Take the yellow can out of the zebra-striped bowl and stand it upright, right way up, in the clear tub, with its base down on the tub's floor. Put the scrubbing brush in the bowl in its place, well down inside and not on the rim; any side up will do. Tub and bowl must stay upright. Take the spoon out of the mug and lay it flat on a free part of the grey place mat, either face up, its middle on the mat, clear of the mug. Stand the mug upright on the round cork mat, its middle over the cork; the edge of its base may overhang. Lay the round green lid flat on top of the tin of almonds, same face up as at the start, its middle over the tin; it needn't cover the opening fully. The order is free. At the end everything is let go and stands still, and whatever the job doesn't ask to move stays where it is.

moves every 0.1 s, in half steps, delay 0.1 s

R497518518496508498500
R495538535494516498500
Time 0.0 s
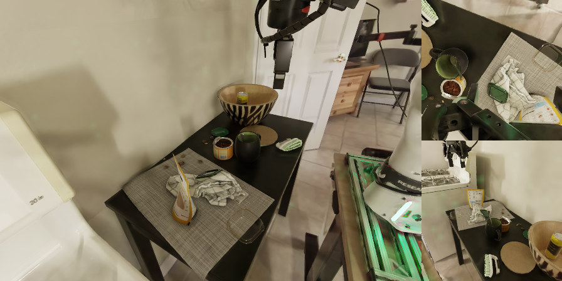C534 R537544370502600509476509403088e653471339

R492558557483542495500
R486572572474564496500
R480580576465580495500
R476582579464586494500
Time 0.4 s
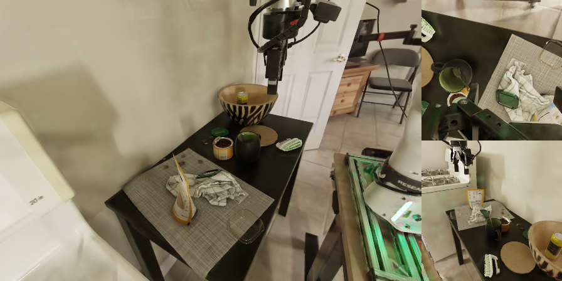C534 R537551377505600501457503410088e648470341

R473580576463590491500
R472576575463590491500
R467572575464590492500
R466568577464590492500
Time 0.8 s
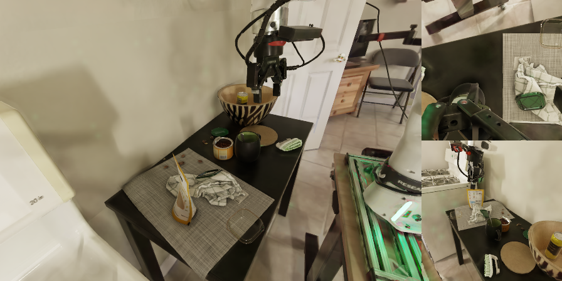C534 R536564388505598480423491437088e636467347

R466568579463592489500
R466570579463592489500
R465572581463590489500
R467574581463590489500
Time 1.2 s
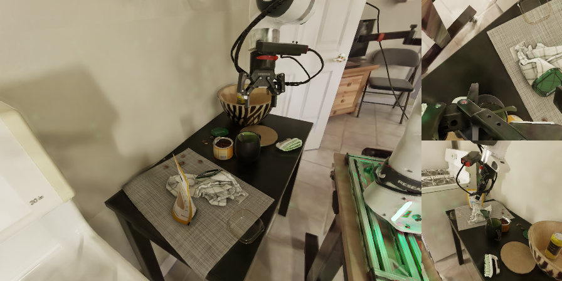C534 R534575398495592462403487480088e625467355

R467576581463590489500
R467578581463590489500
R469576571467584491500
R471576560469578492500
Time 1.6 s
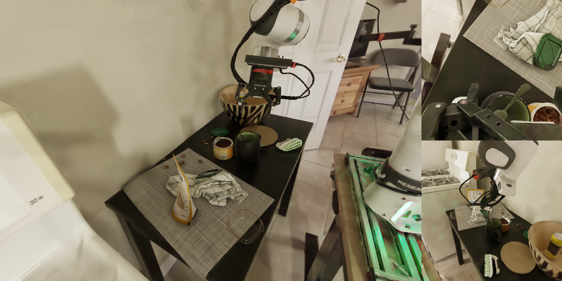C534 R532587408480585451404492526088e615468364

R470566531479556494500
R469558507487536495500
R473536498493520497500
R478518495496512498500
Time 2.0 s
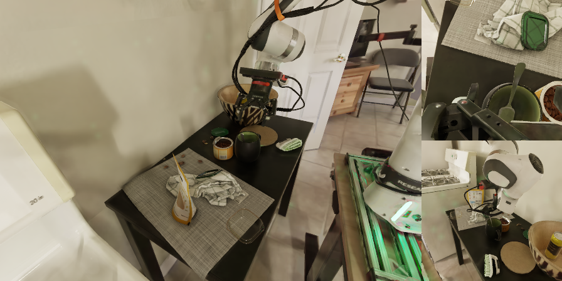C534 R530598413469580449414499551088e608471371

R484504498498508499500
R486498498500506500500
R487496499
R487496499
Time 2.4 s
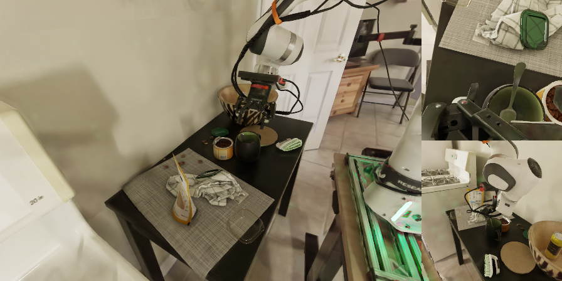C534 R529600412468580449415500553088e607472372

R489496500
R492498499
R496498500
hold
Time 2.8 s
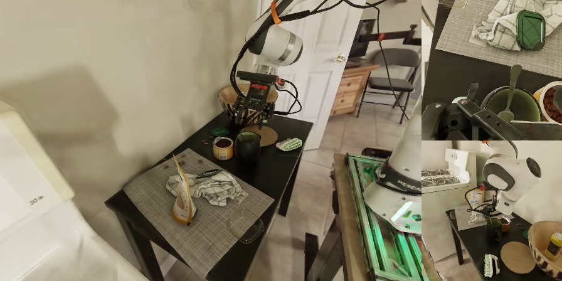C534 R527599412467580449416500554088e607472372

hold
hold
R492510493500500500469
R484524487500502500469
R480534479500500500460
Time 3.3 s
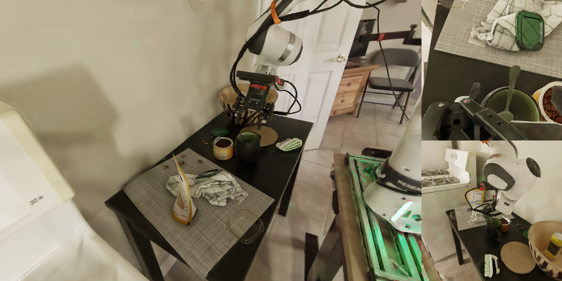C534 R527599412467580450416500555079e606472372

R482544475499500497468
R488546478499498497470
R492544482498498499481
R497532490500498500460
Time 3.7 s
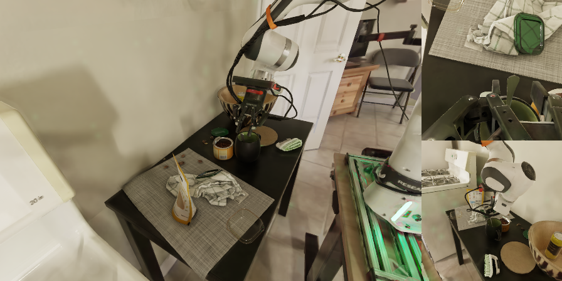C534 R523603409467580450417500555038e604473372

R502522494500498500466
R503514499502498501468
R503510499501498503479
R503508499501498503489
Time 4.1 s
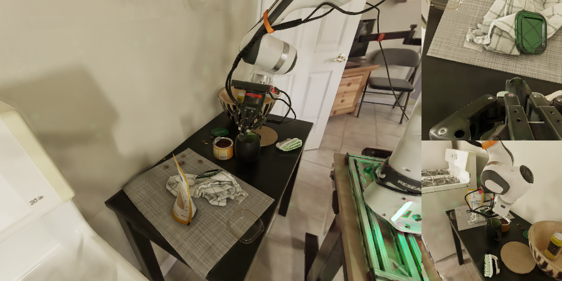C534 R523606408467580450417501556009e602473373

R503510497501496503492
R505510498501496503492
R505510498502498501492
R505508498
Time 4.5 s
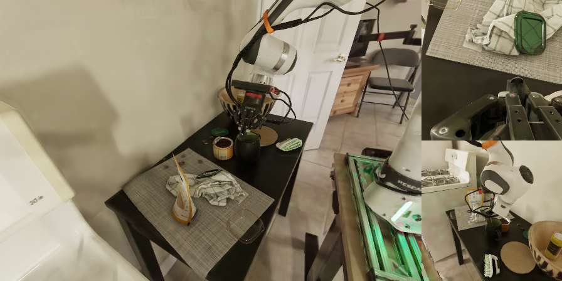C534 R522606408467580450417500555008e602473373

R505508498
R505508498
R505508498
R503478497
R502448494
R500398489
R500348485
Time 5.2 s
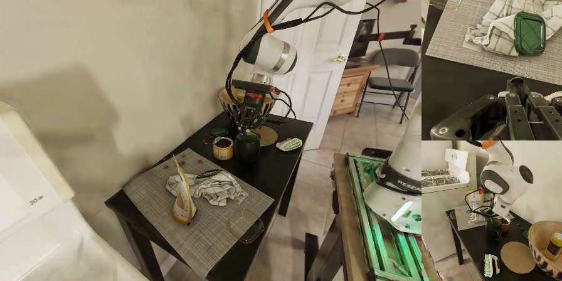C534 R522605408466580450417499555008e604473372

R488334476506494496492
R478336474514490493492
R438378457524484488492
R400420442529480486492
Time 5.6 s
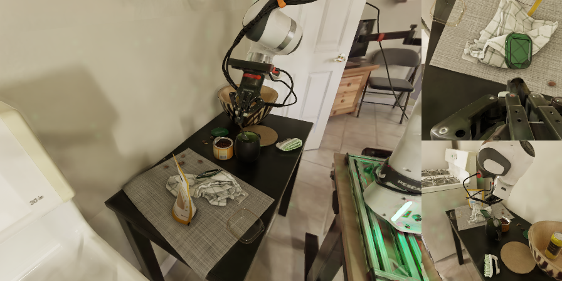C534 R518586406467582454415495552008e611469365

R368464433535478484492
R349494436539478484492
R341514446542478482492
R335526454542478482492
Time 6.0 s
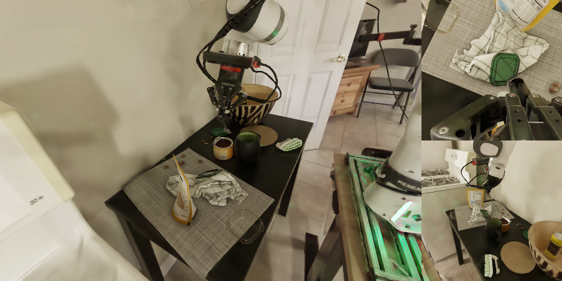C534 R500580393476591466409491540008e609469361

R330530461543480485492
R325530463542480487492
R322530464542482487492
R320530463542482487492
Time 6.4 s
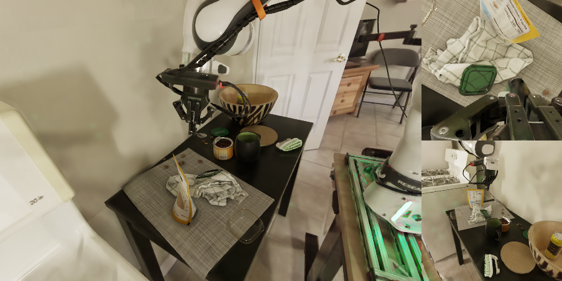C534 R478585382486598483403490524008e593475362

R324544465544482488492
R332558466545482486492
R353586473547484485492
R369604481549484485492
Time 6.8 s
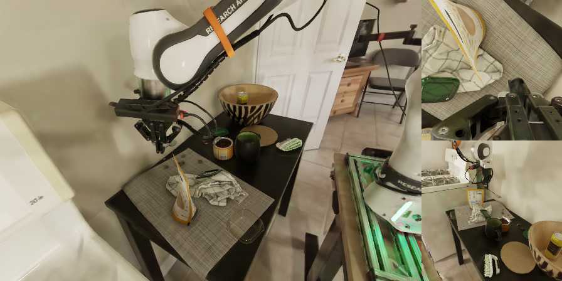C534 R455594371490599501401490508008e574487359

R398628491551484486492
R421640498550484488492
R449640509549486490492
R465634518549486492492
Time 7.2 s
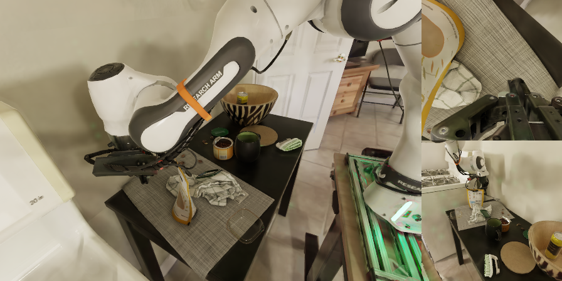C534 R444616362495598520400496494008e558505352

R472602527538492496492
R469572533528498501492
R468526537519502506492
R466492540515506506491
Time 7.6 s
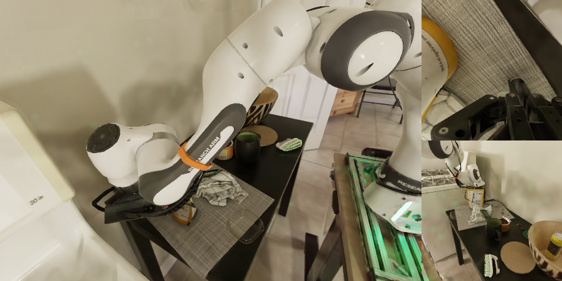C534 R444637360498594533401502486008e551519346

R471478540510506506492
R476478538511506505492
R479478535511506505492
R480478533511506505492
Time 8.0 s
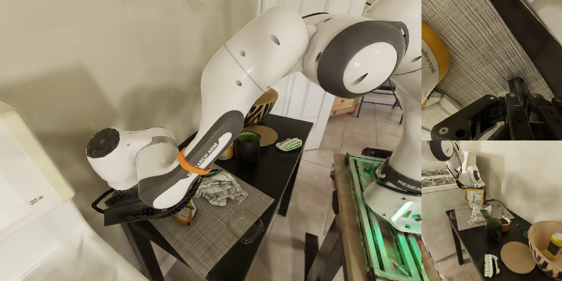C534 R442638361497594534401501486008e550521346

R484480528509506504492
R492486519506504500492
R501492509
R503496503
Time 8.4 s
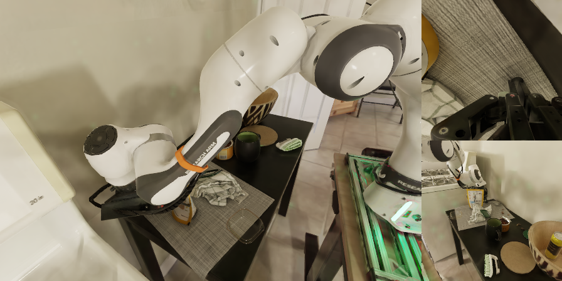C534 R439635365495593537401499488008e550522346

hold
hold
R503502497
R503500497
